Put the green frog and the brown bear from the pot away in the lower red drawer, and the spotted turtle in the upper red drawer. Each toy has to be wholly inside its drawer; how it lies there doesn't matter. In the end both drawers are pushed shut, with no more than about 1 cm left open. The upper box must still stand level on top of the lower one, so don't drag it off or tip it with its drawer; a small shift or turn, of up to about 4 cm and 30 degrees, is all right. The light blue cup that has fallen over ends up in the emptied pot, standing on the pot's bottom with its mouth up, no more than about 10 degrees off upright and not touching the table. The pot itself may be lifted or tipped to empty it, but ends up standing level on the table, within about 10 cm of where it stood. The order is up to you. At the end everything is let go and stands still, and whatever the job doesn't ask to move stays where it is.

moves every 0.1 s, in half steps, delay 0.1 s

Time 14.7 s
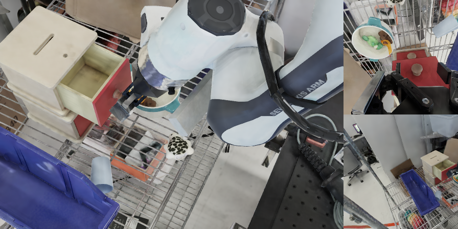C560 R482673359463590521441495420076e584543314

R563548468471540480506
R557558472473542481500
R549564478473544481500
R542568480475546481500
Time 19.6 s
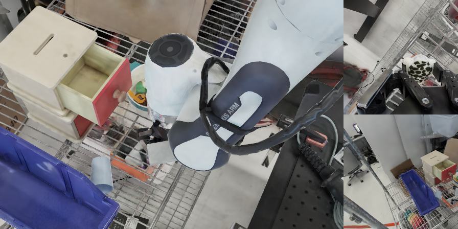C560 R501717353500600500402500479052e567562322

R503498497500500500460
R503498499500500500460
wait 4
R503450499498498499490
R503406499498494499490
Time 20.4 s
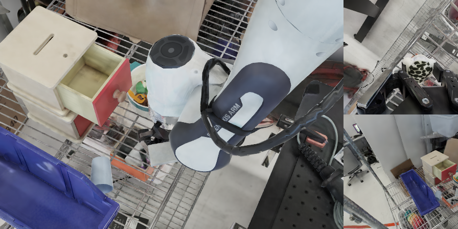C560 R501717353500600500402500479052e568561322

R498362499497482497490
R499336497494470492490
R492326498493462489490
R486328498491458489490
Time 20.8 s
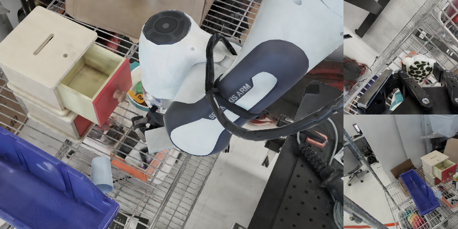C560 R499701354500600501404501471052e574553319

R477336501490456491490
R465344505490456491490
R458350507489456490490
R453352510489454490490
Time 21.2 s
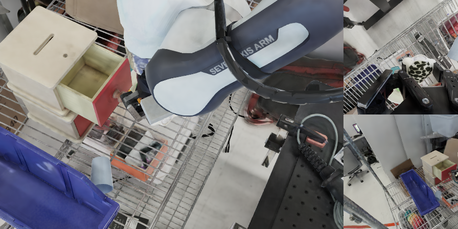C560 R496676354504600499413503451052e583544315

R438364516486452491490
R423374523486450491490
R412416532484454491490
R400456541486458491490
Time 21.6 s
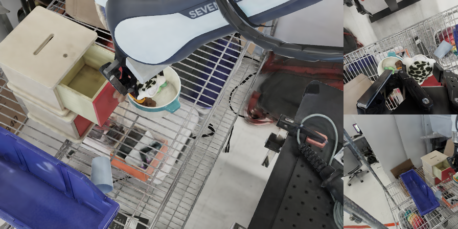C560 R489655357509600497427504432052e585543315

R399494545485464493490
R419516537487474494490
R428526533487480494490
R436522528489482494490
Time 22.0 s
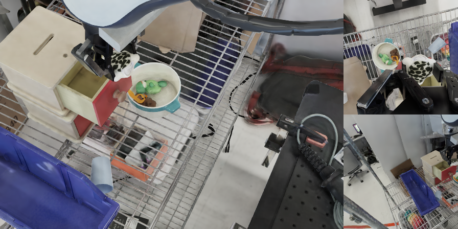C560 R479651362512599495439503421052e577550319

R439514524491484495490
R445508520490486497490
R453506516492488498490
R460506512492488498490
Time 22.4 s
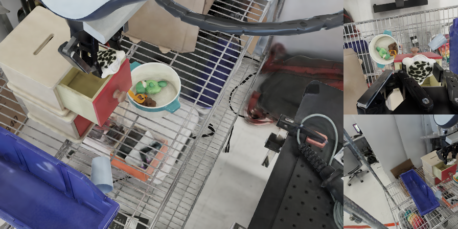C560 R472654366513599494444502417052e571558323

R465506510492490498490
R468506508492490498490
R468506508493492496490
R470506509495492496490
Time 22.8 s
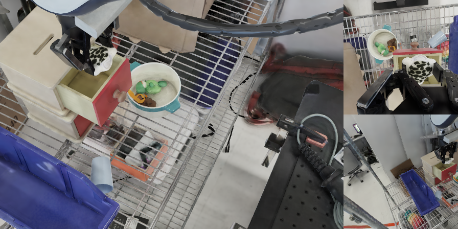C560 R469655367514599493447502415052e568563325

R475506505494494498490
R480504502494494498490
R487502500494496498490
R490500499494496498490
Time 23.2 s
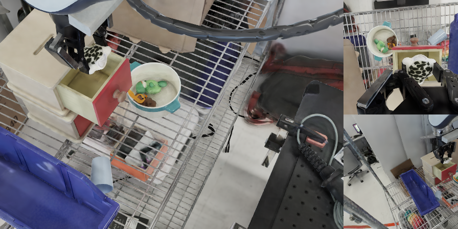C560 R466655369514599493449501414052e565567326

R492500498494496498490
R493500496495496496490
R492500498
R489498501
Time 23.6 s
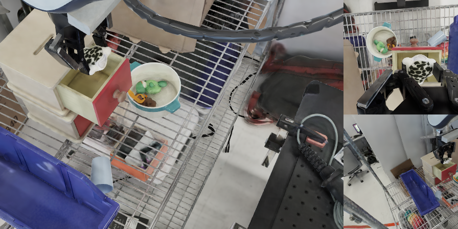C560 R467656368516598492450501413052e565568326

R491496503
R495496503
R497496501
hold
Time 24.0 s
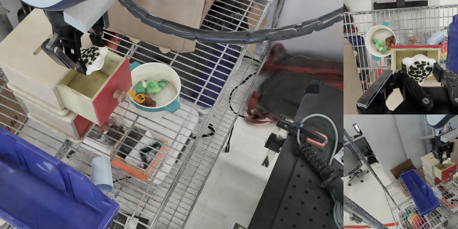C560 R465656368516598491450500413052e563571327

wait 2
R504500499
R504500499
R504500499
R504500499
R504500499
R504500499
R501520496
R499540496
R499560497
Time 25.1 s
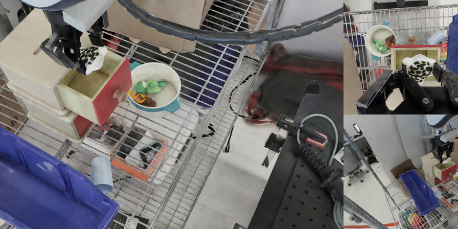C560 R465656368516598491451500413052e563571327

R494572500
R491578503
R491578503503502505490
R490570505503502505490
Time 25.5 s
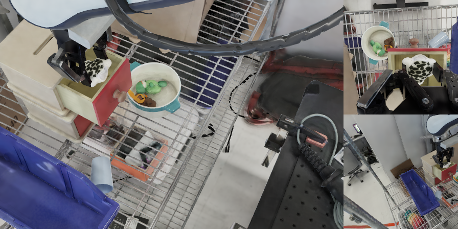C560 R466665367518598490451500413052e562574327

R492562506503502505490
R493542508503502505490
R493524508504502506490
R492510510504502506490
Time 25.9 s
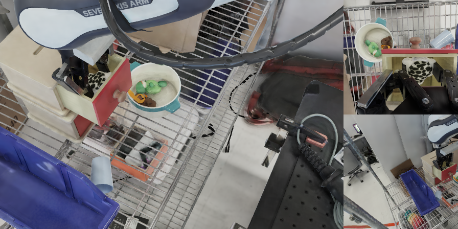C560 R466673367518598490451500413052e561576328

R494504511503504505490
R495504509503504503514
R495504509503504503507
R496504507503502503507
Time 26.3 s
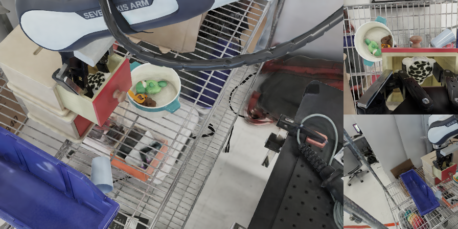C560 R465674367517598490451500413055e561576328

R497502503
hold
hold
R502500494
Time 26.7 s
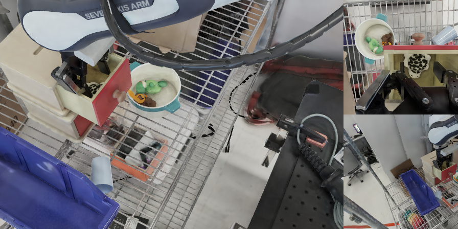C560 R465674368515598491451500413059e561576328

R502500494
R502500494
R502500494
R501500496
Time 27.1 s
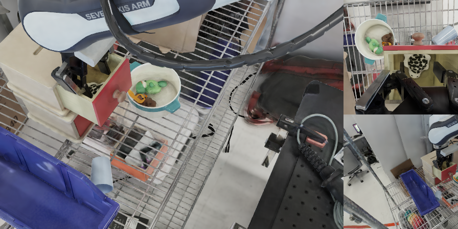C560 R465674368515598492450500413059e561576328

R501466496
R499434497
R501404498
R504384499
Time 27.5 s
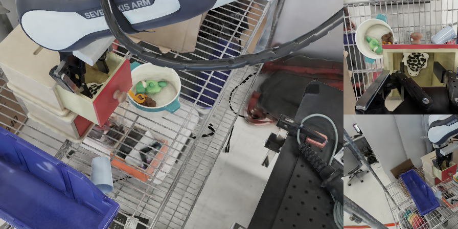C560 R464671368515599493451501413059e562574327

R506408500
R504440499
R503474499494502498500
R502494501494502498500
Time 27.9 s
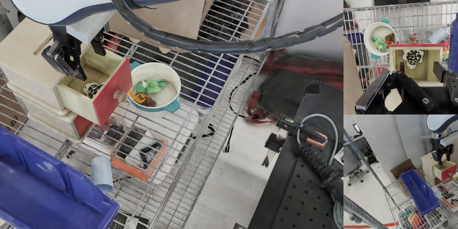C560 R465659368514599494451502413059e564569326

hold
R496498505
R494498506
R494500506
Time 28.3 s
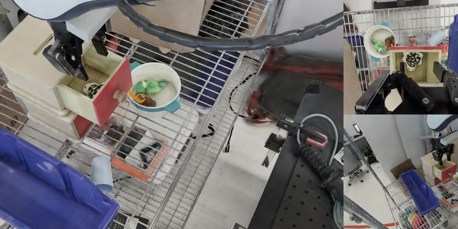C560 R466658367516598492450501413059e564570326

R495500503
hold
hold
hold
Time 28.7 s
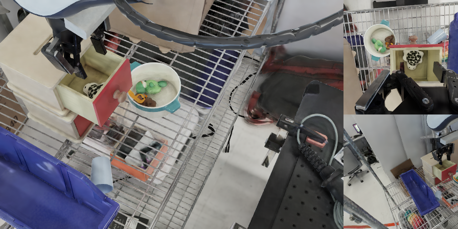C560 R465658368515598492450500414059e563571326

hold
hold
R519498487502498507460
R526500483505498510460
R554500471511498518460
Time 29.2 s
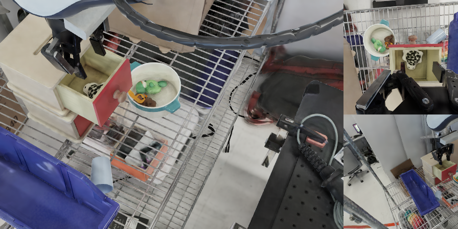C560 R464658368514599492450500413051e564569326

R576496462513500523460
R601494449517500526468
R622494441520502530478
R635500435519502527488
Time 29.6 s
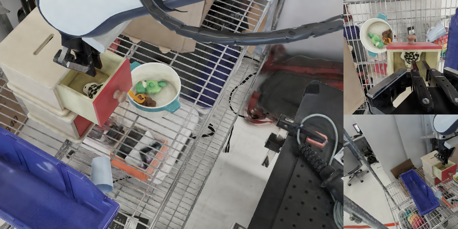C560 R466658366501600498451499413010e572558323

R630516437511502516500
R636540433511504516500
R620542440515504524500
R605532448518504529500
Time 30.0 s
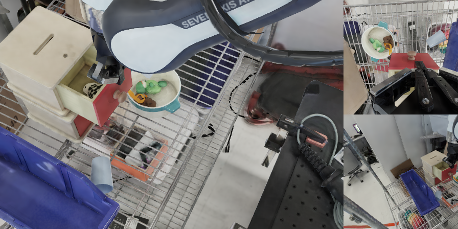C560 R478660360491599504452499412003e584544316

R601540455521504532496
R595548461524504535514
R584548468521502532500
R543548485517502526500
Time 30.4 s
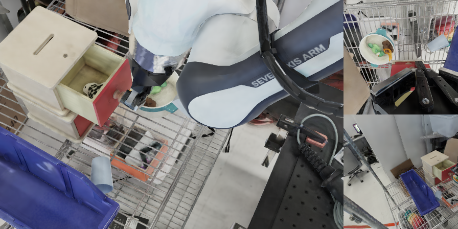C560 R487668355476596513451500413007e590539312

R500542500510500520492
R463538517509500518486
R462528513506500513489
R470520509505500510500
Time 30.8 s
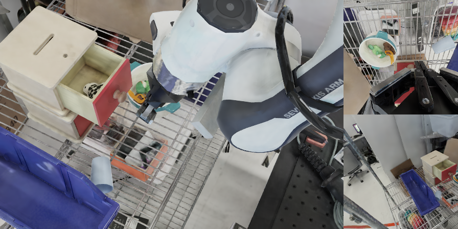C560 R489675356468593519450500413004e588540312

R455508515504500508500
R437498526502500507500
R441494527
R434498533
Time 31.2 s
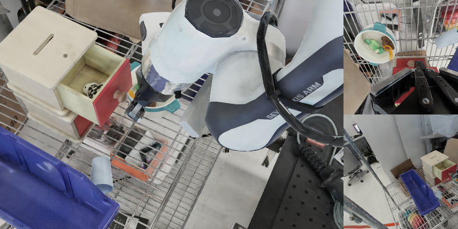C560 R483676359466592520450500413003e583544314

R429504536
R445504526
R436504530
R430504534
